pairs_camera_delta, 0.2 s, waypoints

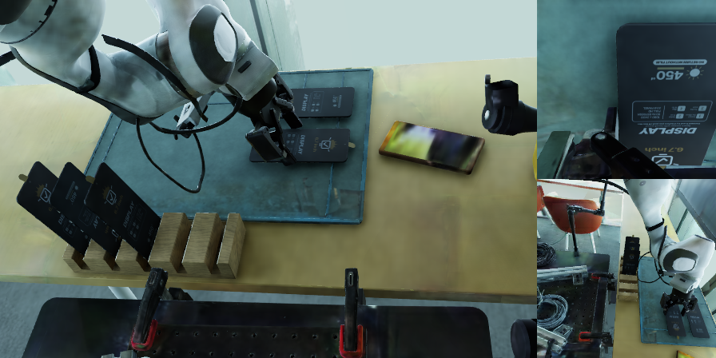R 42 -58 970, 51 59 62, 15 -78 61, 79. Camera 714, -19 -63 -75

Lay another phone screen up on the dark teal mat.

position x=-2 y=-3 z=-6 rotation rx=-0.1 ry=-0.3 rz=+0.3 grip=+9
